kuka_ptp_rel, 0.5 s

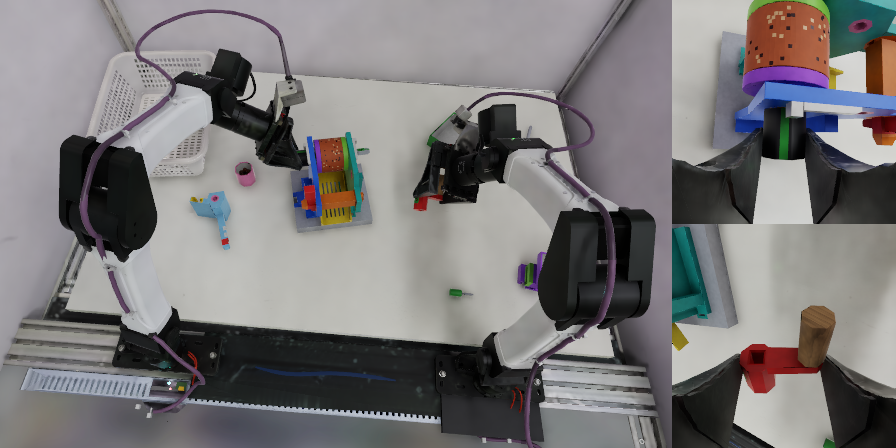R joints 6 96 66 -34 -24 10, 350 -191 92, 35 45 -82, 10 -89 -44, 64. L joints -13 110 89 -47 54 41, 374 92 153, 6 -84 -53, -92 -25 29, 32. Camera -122 -14 829, 46 2 -89, 7 -100 1

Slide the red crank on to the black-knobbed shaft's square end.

R: PTP_REL {A1 3.30, A2 -1.62, A3 -9.77, A4 21.00, A5 7.62, A6 24.05}
R: GRIP(22.8)
L: GRIP(0.0)
